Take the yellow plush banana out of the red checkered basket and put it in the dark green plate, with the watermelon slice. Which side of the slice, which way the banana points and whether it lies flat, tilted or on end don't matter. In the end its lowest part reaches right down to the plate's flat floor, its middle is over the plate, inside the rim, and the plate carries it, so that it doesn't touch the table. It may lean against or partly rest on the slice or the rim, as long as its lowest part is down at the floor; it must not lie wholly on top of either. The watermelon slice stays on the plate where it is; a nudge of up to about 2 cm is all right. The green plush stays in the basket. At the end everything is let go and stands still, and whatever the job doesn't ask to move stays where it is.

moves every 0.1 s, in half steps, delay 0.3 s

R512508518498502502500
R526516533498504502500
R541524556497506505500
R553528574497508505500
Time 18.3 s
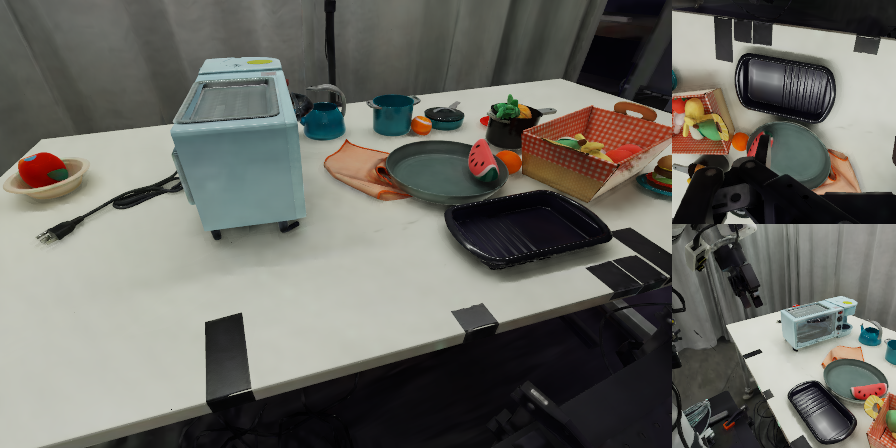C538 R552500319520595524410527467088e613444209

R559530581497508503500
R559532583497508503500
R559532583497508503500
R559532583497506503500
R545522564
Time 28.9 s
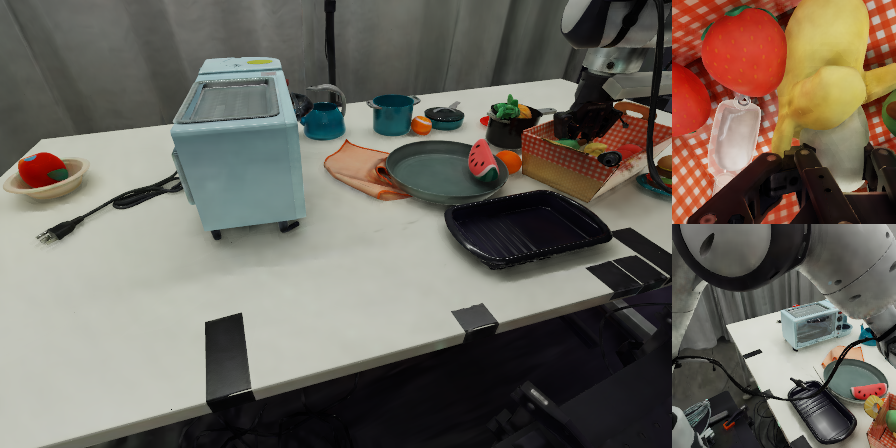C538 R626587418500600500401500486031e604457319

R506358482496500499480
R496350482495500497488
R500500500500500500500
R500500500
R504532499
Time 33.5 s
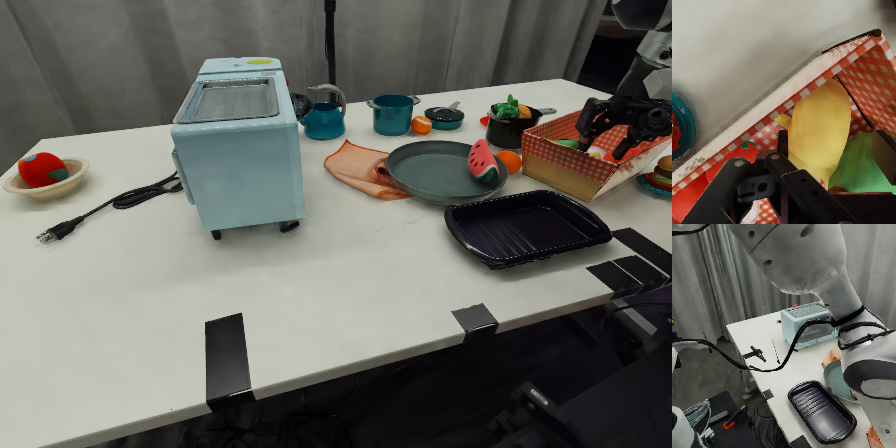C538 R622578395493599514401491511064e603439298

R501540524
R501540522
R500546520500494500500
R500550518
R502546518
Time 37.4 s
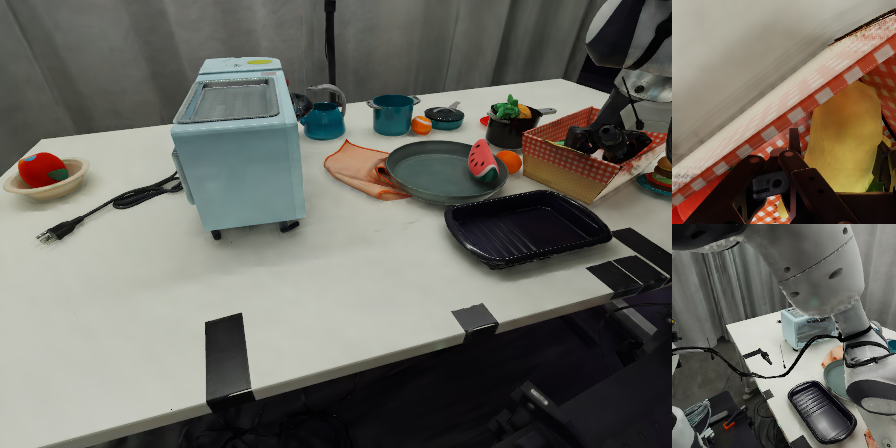C538 R621590398492599514401491508049e605446307

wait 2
R511486502
R523472503
R533458503
R539450502
R533438501
R525432503
R515412503
R511394502
R509380502
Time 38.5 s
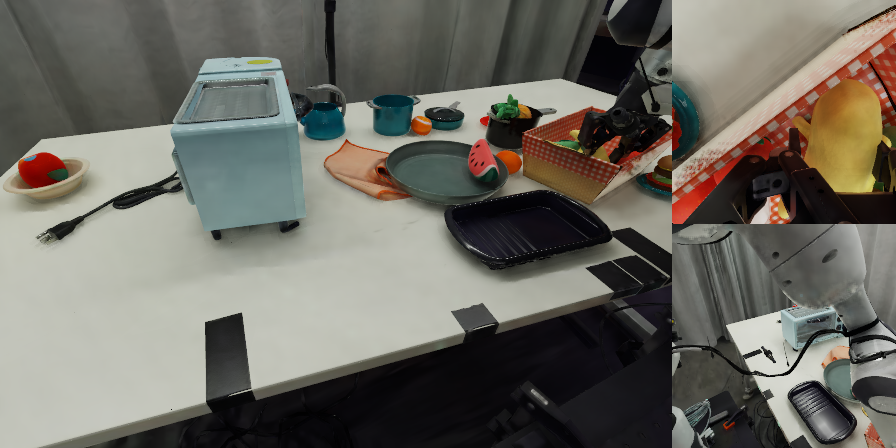C538 R626582398491598515401490509049e606443303

R506372501
R496372501
R485376499497504497490
R459402501497506495490
R441426501495508495490
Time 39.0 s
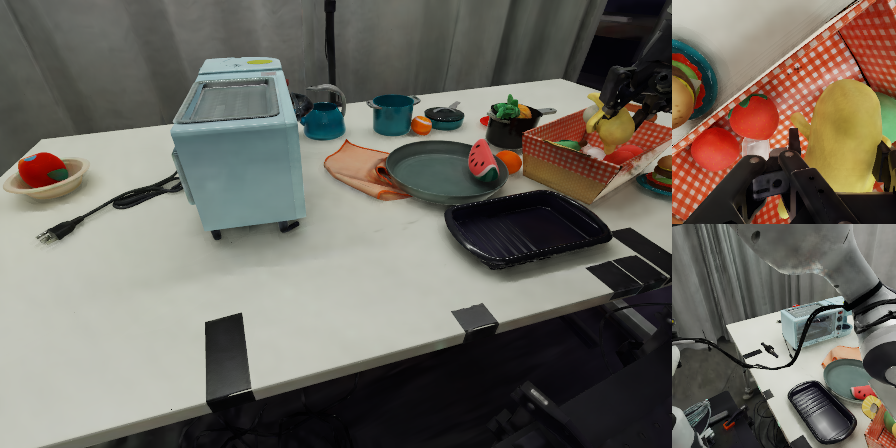C538 R627562398490598516401489507049e605436292

R434450500495508495490
R424476500495508495490
R420494499497510495490
R413504497497510495490
R438508497497508495490
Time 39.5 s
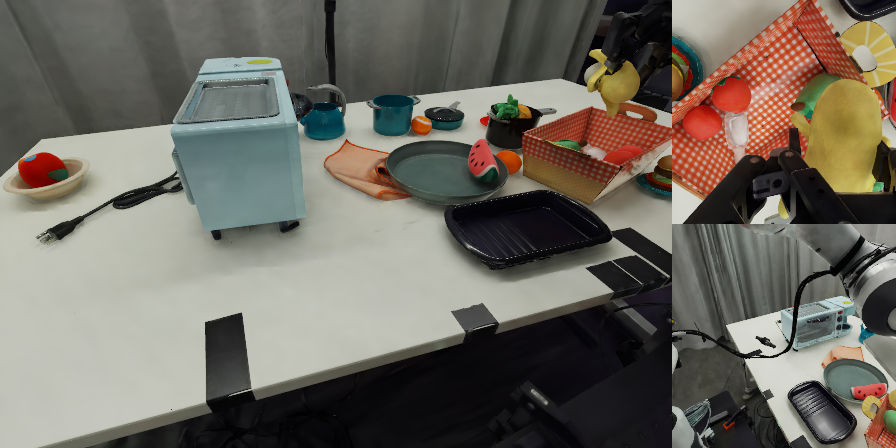C538 R618545398490598516401488508049e602432282

R438506499499508494490
R435506502501508494490
R423506503501510494490
R439506503503508493490
R435506504503508493490
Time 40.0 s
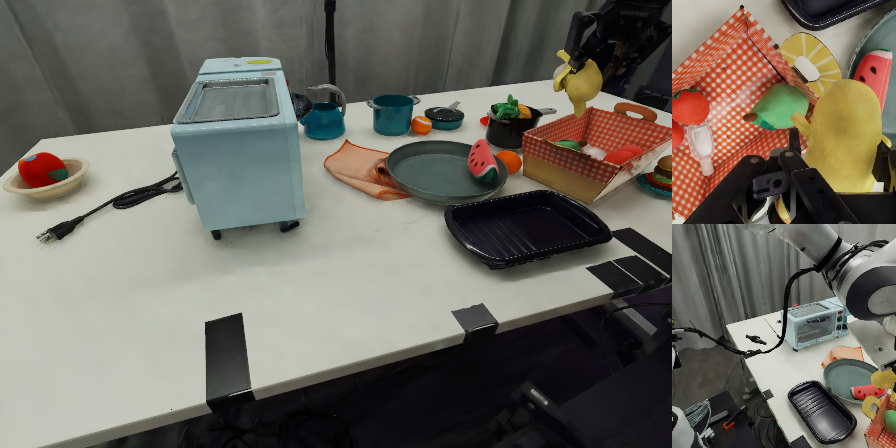C538 R603545397489599514401488512049e599431280

R433506503503510493490
R421506503503510493490
R440506505503508493490
R436506506503508495490
R432508507503508495490
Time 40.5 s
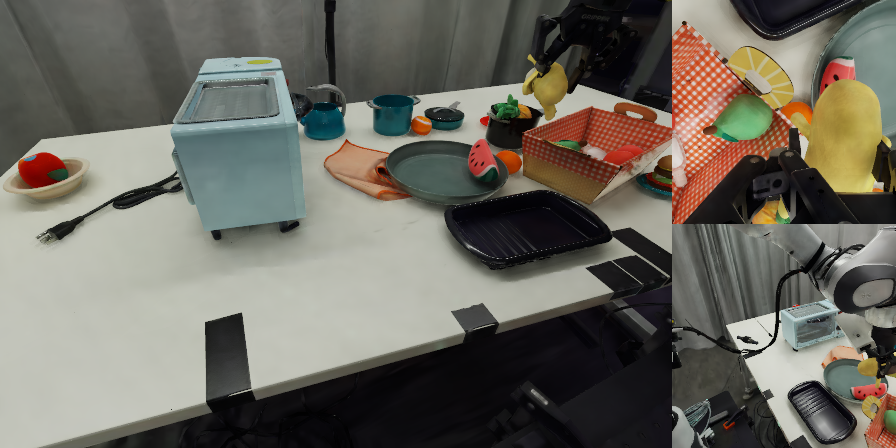C538 R589546397490599513402488515049e597431280

R420508508503510495490
R437508510503508495490
R433514511503508495490
R429518514503510495490
R417524514503512493490
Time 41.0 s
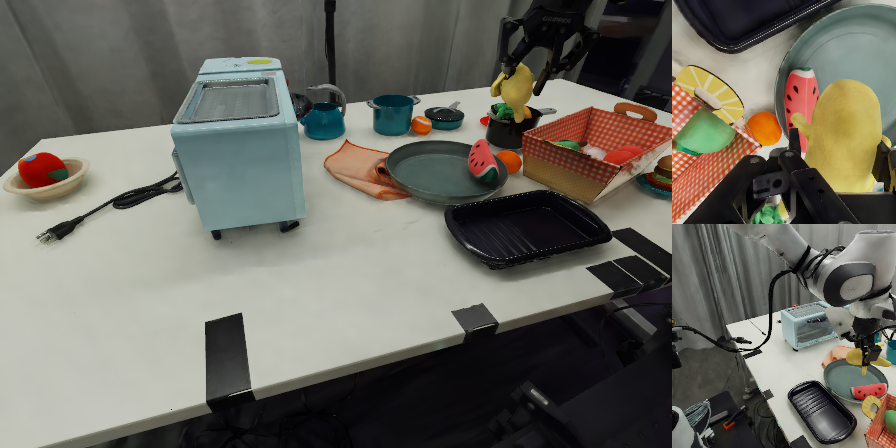C538 R574546396491599514402489518049e595431280

R434522517503510495490
R435536521503508495490
R436548525503508495490
R430562526503508495490
R436578525501506496490
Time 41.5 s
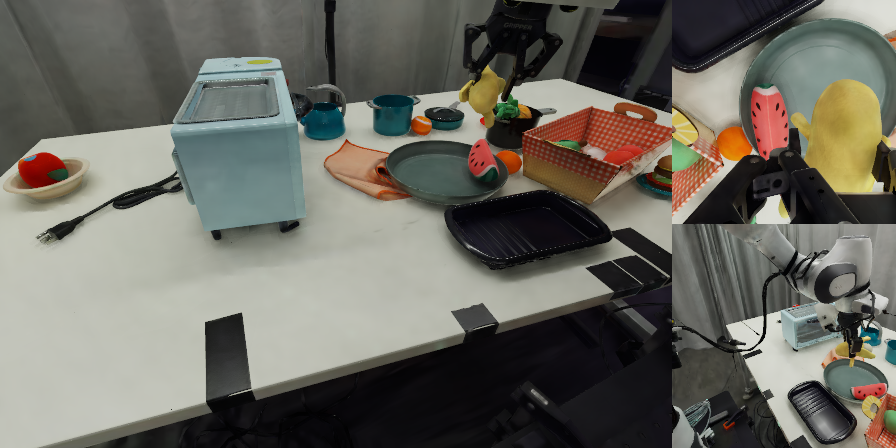C538 R561547394492599514403489522049e592432281

R448584526
R463580529
R472570531
R478552530
R482544529
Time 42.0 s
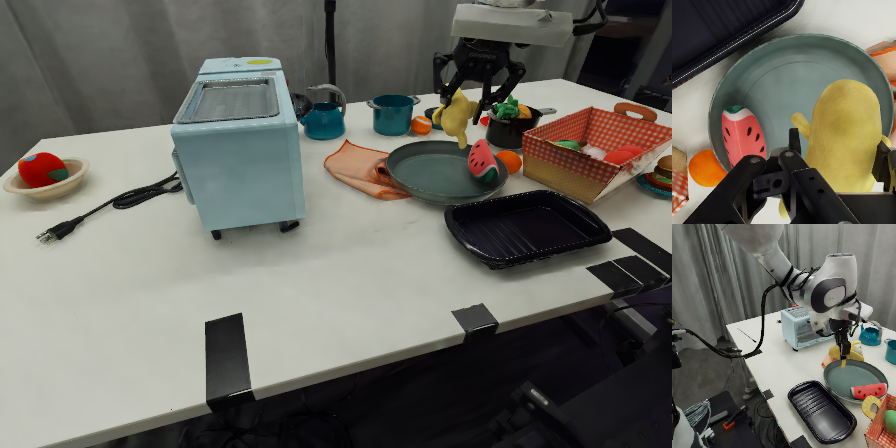C538 R551558393493599514403490524049e589434287

R483538526
R487534525
R487532525
R487532525
R489532523
